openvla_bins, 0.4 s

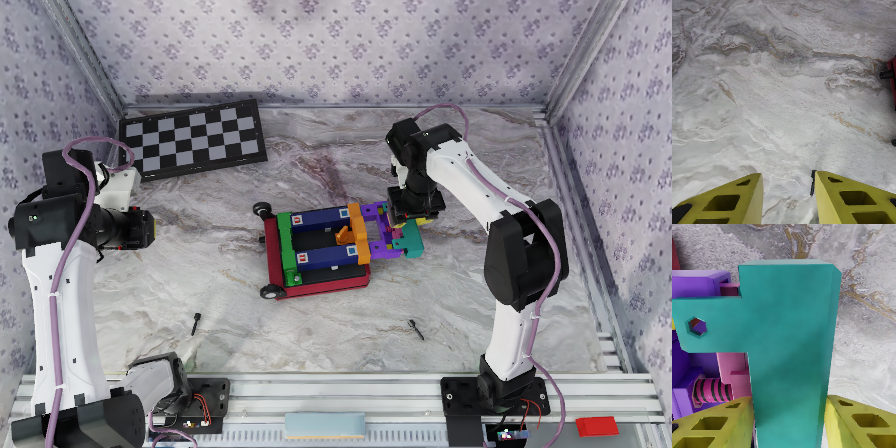R 152 -6 979, -3 51 86, 98 -13 11, 35. L -342 11 802, 0 5 100, 100 -3 1, 24. Camera 953, 0 -50 -86

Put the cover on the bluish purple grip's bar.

124 129 127 128 128 129 59 128 128 128 128 128 128 66
